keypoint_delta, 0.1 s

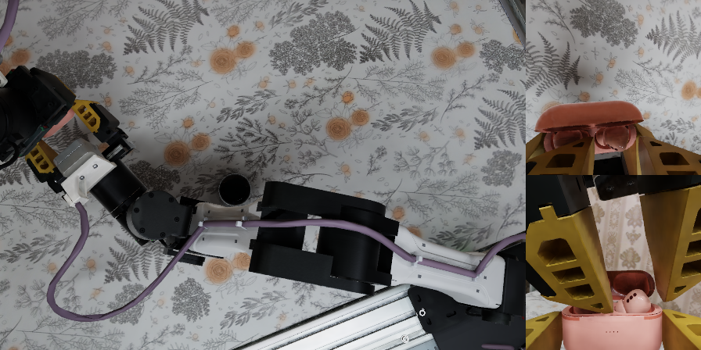R -259 607 191, -65 -29 70, 75 -14 64, 60. L -255 579 200, 6 91 40, 72 -32 62, 27. Camera 762, 1 98 20, 100 -1 0

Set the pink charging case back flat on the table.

R500499499504497504496500497 L499494500496503496503500501
